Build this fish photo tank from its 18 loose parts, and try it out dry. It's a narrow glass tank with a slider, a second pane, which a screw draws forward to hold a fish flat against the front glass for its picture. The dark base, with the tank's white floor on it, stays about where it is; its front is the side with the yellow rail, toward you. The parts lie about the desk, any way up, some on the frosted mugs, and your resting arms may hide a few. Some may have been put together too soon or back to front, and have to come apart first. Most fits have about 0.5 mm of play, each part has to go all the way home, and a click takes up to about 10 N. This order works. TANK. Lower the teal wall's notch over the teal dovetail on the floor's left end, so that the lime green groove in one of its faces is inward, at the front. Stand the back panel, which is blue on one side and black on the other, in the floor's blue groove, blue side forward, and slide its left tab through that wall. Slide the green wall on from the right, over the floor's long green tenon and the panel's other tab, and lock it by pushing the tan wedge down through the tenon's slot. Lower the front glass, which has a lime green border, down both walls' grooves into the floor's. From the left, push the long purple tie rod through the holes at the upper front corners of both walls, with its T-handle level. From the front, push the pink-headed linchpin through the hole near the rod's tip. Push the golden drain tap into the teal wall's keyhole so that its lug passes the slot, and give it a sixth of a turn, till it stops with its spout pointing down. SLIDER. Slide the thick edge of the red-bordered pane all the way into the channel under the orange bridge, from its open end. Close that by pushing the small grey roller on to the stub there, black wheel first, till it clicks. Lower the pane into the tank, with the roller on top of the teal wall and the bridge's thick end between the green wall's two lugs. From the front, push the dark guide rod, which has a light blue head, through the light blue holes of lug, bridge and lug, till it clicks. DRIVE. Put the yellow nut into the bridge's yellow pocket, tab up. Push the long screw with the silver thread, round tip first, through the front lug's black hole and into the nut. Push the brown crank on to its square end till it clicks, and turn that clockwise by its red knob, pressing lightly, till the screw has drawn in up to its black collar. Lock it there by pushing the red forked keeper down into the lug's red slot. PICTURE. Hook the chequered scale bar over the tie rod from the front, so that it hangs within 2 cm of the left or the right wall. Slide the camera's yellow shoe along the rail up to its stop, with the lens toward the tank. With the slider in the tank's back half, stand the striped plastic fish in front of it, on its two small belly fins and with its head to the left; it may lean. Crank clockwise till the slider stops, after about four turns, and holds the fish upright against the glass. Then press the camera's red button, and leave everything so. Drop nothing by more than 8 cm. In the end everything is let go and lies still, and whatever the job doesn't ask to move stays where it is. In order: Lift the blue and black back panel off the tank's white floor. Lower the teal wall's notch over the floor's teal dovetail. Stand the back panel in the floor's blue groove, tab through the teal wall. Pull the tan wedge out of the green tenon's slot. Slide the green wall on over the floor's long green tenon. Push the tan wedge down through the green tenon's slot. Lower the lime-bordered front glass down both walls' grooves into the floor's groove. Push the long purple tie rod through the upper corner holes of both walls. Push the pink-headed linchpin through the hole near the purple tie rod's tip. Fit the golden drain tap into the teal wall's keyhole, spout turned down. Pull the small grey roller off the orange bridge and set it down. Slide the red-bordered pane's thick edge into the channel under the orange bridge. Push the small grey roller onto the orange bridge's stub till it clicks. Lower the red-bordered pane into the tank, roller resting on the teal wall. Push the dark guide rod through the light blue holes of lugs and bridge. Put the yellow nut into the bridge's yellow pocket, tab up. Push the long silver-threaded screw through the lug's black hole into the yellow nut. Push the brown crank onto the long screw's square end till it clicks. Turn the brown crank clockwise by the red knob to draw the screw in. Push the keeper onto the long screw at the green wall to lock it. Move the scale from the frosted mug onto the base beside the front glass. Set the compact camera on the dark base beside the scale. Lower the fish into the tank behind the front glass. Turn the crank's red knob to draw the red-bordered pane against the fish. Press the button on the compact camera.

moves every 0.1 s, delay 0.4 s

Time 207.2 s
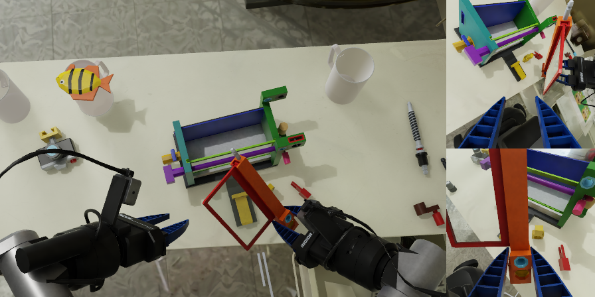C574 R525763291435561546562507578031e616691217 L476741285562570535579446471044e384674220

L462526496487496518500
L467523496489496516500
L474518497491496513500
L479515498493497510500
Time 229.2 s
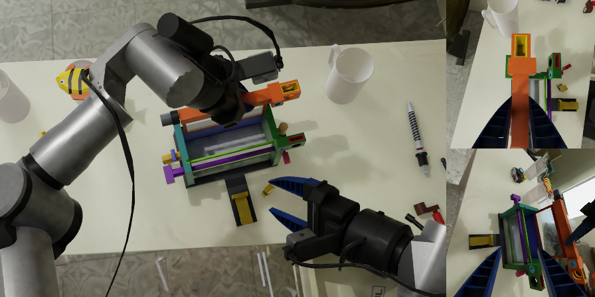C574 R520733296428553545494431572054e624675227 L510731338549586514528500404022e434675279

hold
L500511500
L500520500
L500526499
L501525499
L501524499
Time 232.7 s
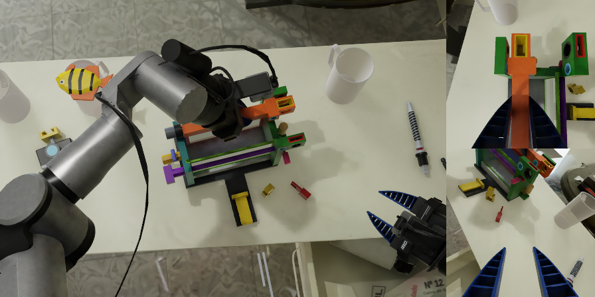C574 R574753296445559559550467580041e629654222 L510750338549586514528500404022e438683277

R558521495491517504500
R556519495492516503500
R549517495492514503500
R542514496493513503500
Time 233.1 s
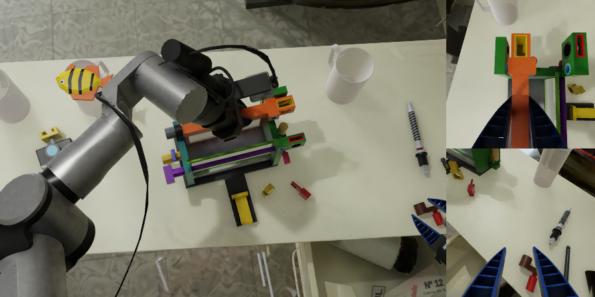C574 R598762294457564563573484566041e629654222 L510750338549586514528500404022e438683277

R534511497495510502500
R527509496496507501500
R518507497497505501500e500507497
R512505498498504500500e500506496
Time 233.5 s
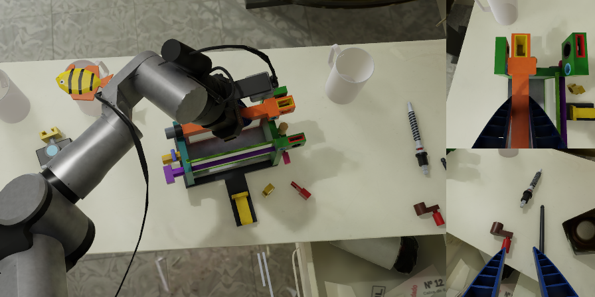C574 R620769292467569564587496549041e629657223 L510750338549586514528500404022e438683277

R507503499
R502502498
R500501498
R500501498
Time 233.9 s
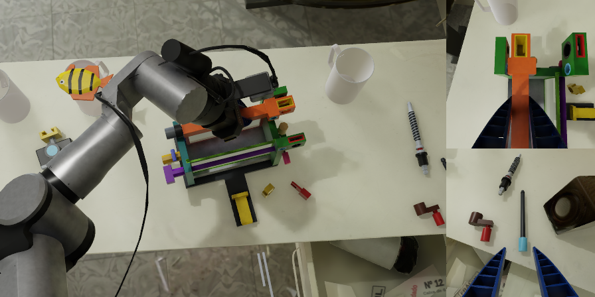C574 R629771290472572564592501540041e628660223 L510750338549586514528500404022e438683277

R501502498
R501501499
hold
hold
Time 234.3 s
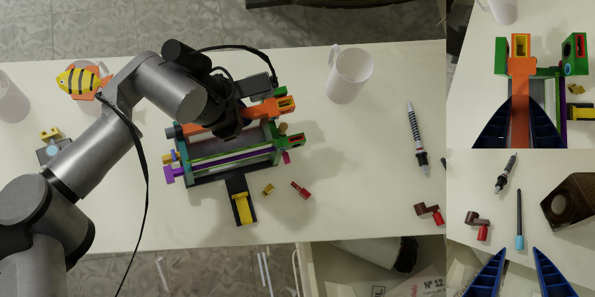C574 R630772290473572564592501538041e628660223 L510750338549586514528500404022e438683277

hold
R498506504499499501500
R496512509498499502500
R493514514
R493514514
R495511510
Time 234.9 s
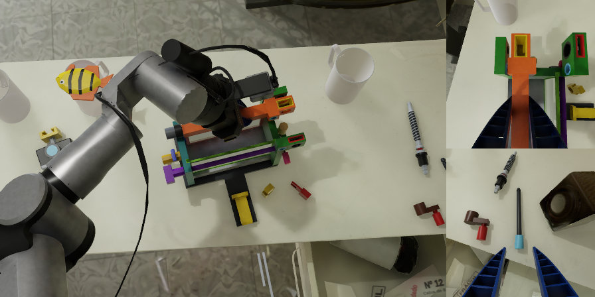C574 R631772290473572563592501538041e628661223 L510750338549586514528500404022e438683277

R497508508
R498504505
R498502503
R500501501500500500465
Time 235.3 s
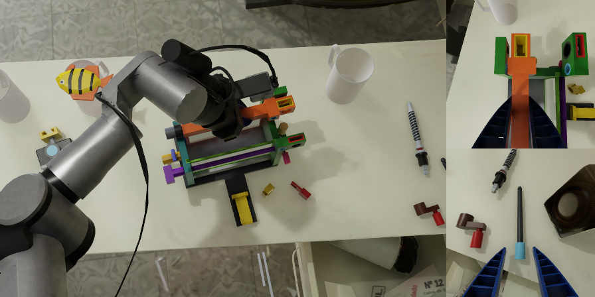C574 R628778295471573562592503539041e626667226 L510750338549586514528500404022e438683277

R500501501500500500465
R500500500500500500479
R499500500500500500491
R499500500500500500491
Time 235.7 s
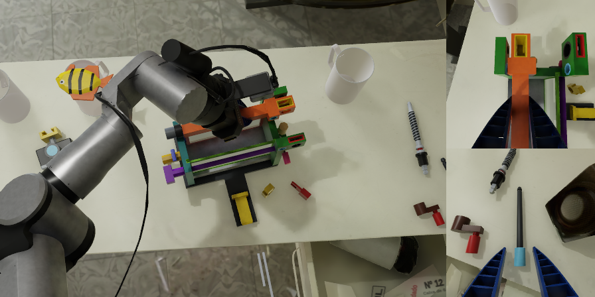C574 R628779296471573562592503539033e625669227 L510750338549586514528500404022e438683277

R500500500500500500491
R500492500
R500485500
R501481501
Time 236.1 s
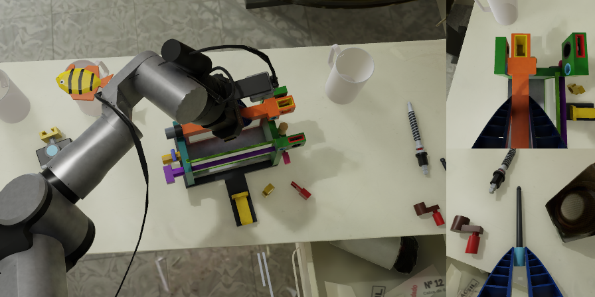C574 R628779296472573562592503539015e626669227 L510750338549586514528500404022e438683277

R500480502
R500487502
R501495502
hold
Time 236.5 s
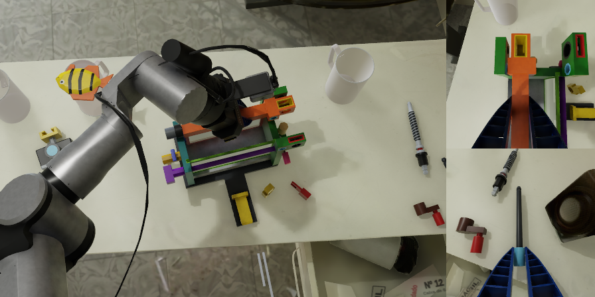C574 R628776296471573562592503539015e626665227 L510750338549586514528500404022e438683277

hold
hold
hold
R491497499500501502490
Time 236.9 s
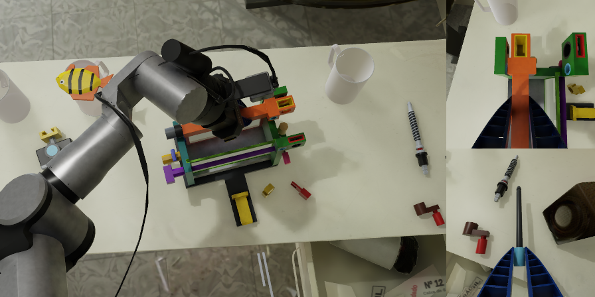C574 R628772296472573562592503539016e628661226 L510750338549586514528500404022e438683277

R483495497500501504490
R470491494500502507490
R462489492499503509490
R449486489498503511490
R442484488497504512490
R437483488496504513490
R437483489496503513490
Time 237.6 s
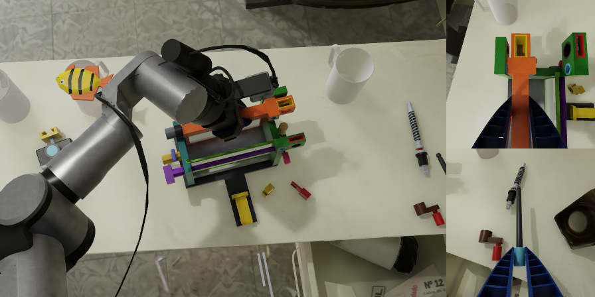C574 R619769296468570564593510536016e628658224 L510750338549586514528500404022e438683277

R437484490496503513490
R437485490496503513490
R435485490495502514490
R435485491494501515490
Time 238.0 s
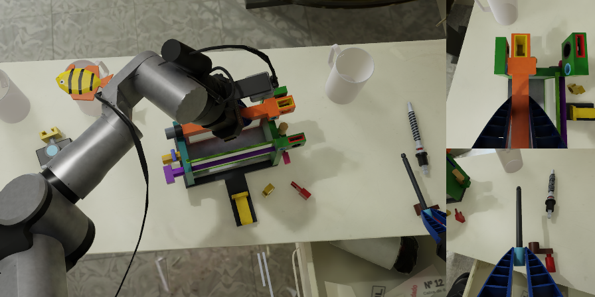C574 R595763293460566563592527530016e629654221 L510750338549586514528500404022e438683277

R437485492495500514490e498524489
R439486493495500514490e497529487
R446487494495501514490
R453488496496500512490
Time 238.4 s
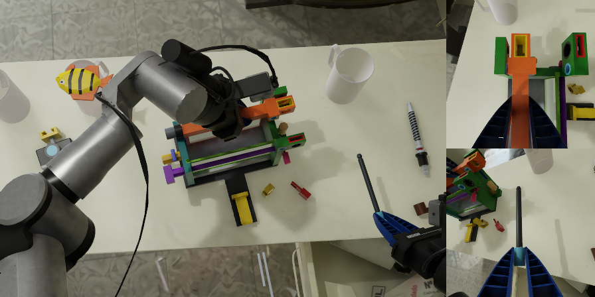C574 R569757290450561562586546524016e629656219 L510750338549586514528500404022e438683277

R462491497497499509490
R469492498497498507490
R478495499498499505490
R485496499499499503490
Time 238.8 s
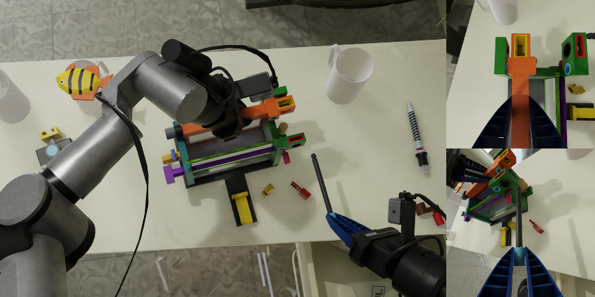C574 R546751289439554558575563520016e628666217 L510750338549586514528500404022e438683277

R493499498
R497499499
hold
hold
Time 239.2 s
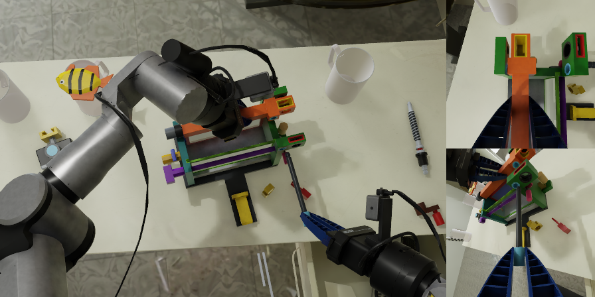C574 R535749289434550556569570518016e626669221 L510750338549586514528500404022e438683277

hold
hold
R500500502
R500500504
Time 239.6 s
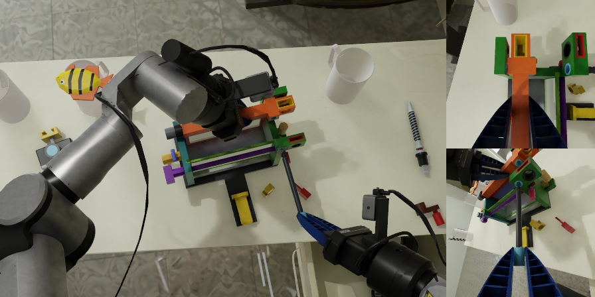C574 R534749289433550555568571518016e626670222 L510750338549586514528500404022e438683277

R499500505
R499500505
R499501504
R499501504
R499501502
hold
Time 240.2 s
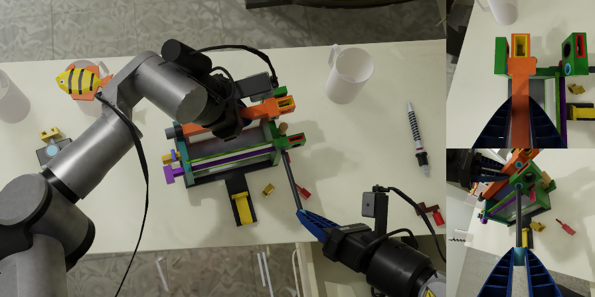C574 R534748290433550555568571518016e626670223 L510750338549586514528500404022e438683277

hold
hold
R497500509
R494500518
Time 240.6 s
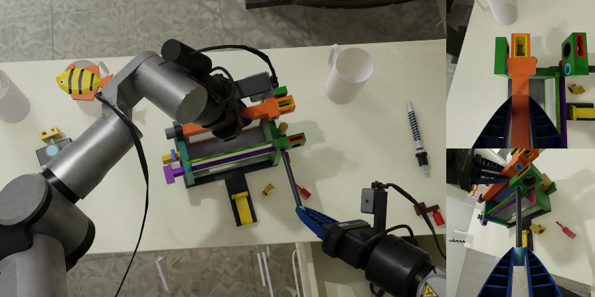C574 R534748291433550555568571518016e626670225 L510750338549586514528500404022e438683277

R494499523
R494499523
R494499522
R494499521
R495500516
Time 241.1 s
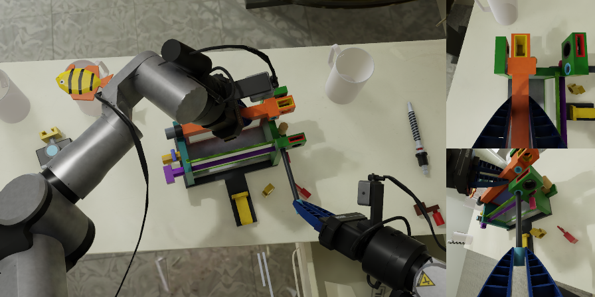C574 R532749296433550555568571518015e625671229 L510750338549586514528500404022e438683277

R497500511
R498500507
R499500504
R499500503
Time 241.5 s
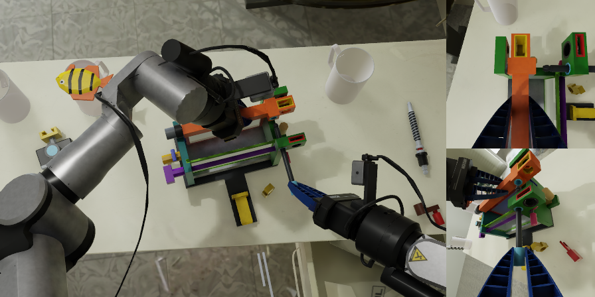C574 R530749304433550555568571518015e622671235 L510750338549586514528500404022e438683277

R499500503
R499500503
R499500503
R500499503
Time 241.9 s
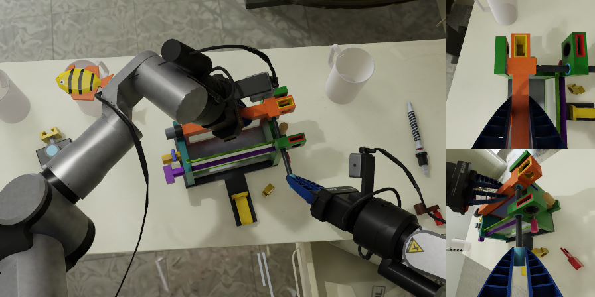C574 R530749307433550555568571518015e621672237 L510750338549586514528500404022e438683277

R501499502
R501500502
R501500502
R501499503
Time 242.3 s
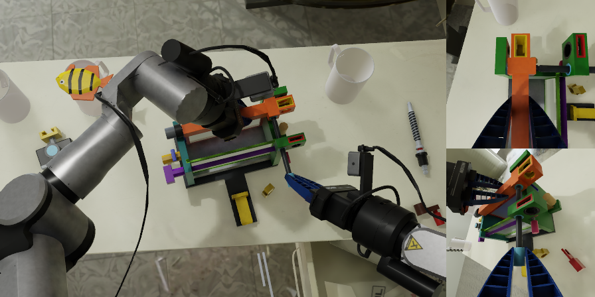C574 R529749307433550555568571518015e621672238 L510750339549586514528500404022e438683277

R501499503
R501499502
R501499502
R501499502
R501499502
R501499502
R501499502
R500500502
R500499504500499499490
R499499506499499499490
R499499508499499499490
R500499509
R499499511
R499498513
R499499513
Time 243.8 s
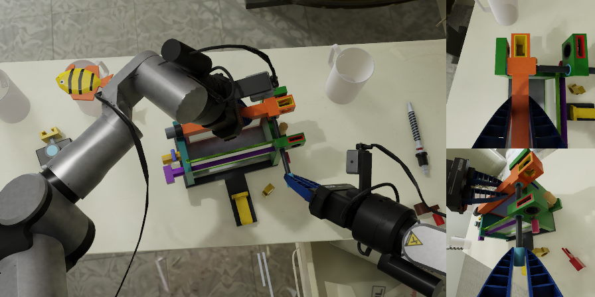C574 R529749307432552552568571518016e621670240 L510750339549586514528500404022e438683277

R499499513
R499499513
R499499513
R499499513
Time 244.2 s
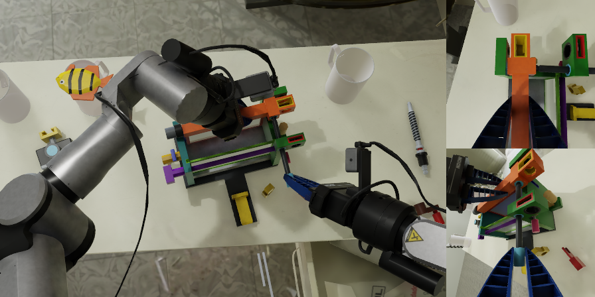C574 R529749307432553551568571518016e621670241 L510750339549586514528500404022e438683277

R499498513
R499498513
R499499513
R499499513
R499498513
R499498513
R499499513
R499499513
R499498513
R500498510500500500490
R500498506499499499490
R501498503499499499490
R502498499499498499490
R501498502
R499499506
R498499507
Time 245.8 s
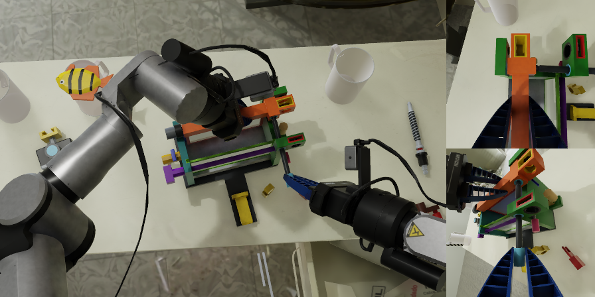C574 R529749307431554548569571518016e621668242 L510750339549586514528500404022e438683277

R498499509
R499498509
R498498511
R498498513
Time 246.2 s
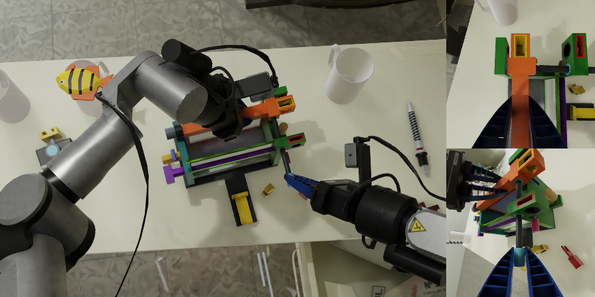C574 R529749307431556546569570518016e620667243 L510750338549586514528500404022e438683277

R498498514
R498498513
R498498513
R498498513
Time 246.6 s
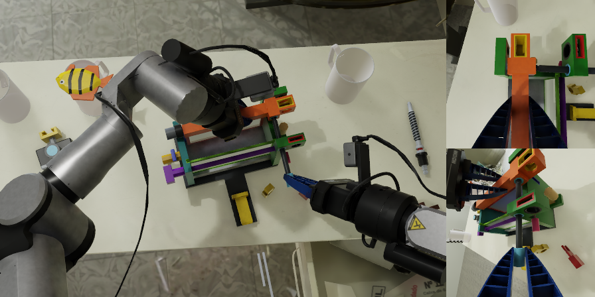C574 R529749307431556545569570518015e620667244 L510750338549586514528500404022e438683277

R498498513
R498498513
R498498513
R498498513
R498498513
R498498513
R498498513
R498498513
R498498513
R498498513
R499498510501500500490
R500498506499499499490
R501498503499499499490
R502498500499498500490
R502499500
